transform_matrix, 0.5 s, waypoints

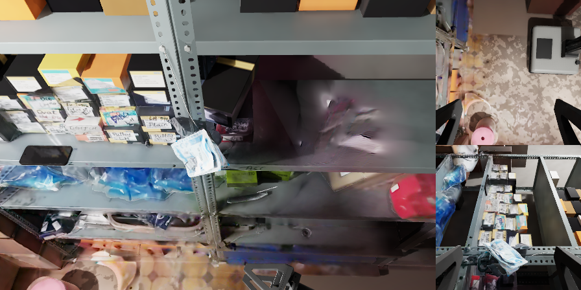R 589 -128 153, 41 91 0, 0 1 100, 89. L 467 274 81, 2 -44 -90, -100 -5 0, 89. Base. Camera 444 -94 816, 58 5 -82, 3 -100 -4
right matrix: -0.913 -0.004 0.407 0.589 0.407 0.005 0.913 -0.128 -0.005 1.000 -0.003 0.153; gripper: 0.089
left matrix: 0.043 -0.999 0.018 0.467 -0.896 -0.046 -0.443 0.274 0.443 0.003 -0.897 0.081; gripper: 0.089
base: 0.000 0.000 0.000

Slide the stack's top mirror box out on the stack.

right matrix: -0.913 -0.004 0.408 0.589 0.408 0.005 0.913 -0.128 -0.005 1.000 -0.003 0.153
left matrix: 0.043 -0.999 0.017 0.467 -0.895 -0.046 -0.443 0.274 0.443 0.004 -0.896 0.081
base: 0.024 -0.002 -0.002
